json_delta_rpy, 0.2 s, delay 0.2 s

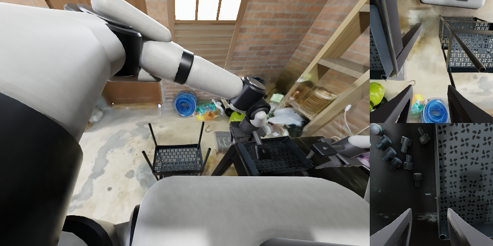R 258 -463 902, -1 19 -98, 100 9 0, 39. L 317 -155 951, 5 2 -100, -9 100 2, 40. Base. Camera 64 61 1326, 69 -1 -73, 0 -100 2

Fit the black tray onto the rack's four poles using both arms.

{"right": {"position": {"x": 1.2, "y": -6.0, "z": -5.5}, "rotation": {"roll": -1.0, "pitch": 0.1, "yaw": 0.2}, "grip": 0.45}, "left": {"position": {"x": -0.1, "y": -8.4, "z": -8.3}, "rotation": {"roll": 0.2, "pitch": -0.6, "yaw": 0.4}}}
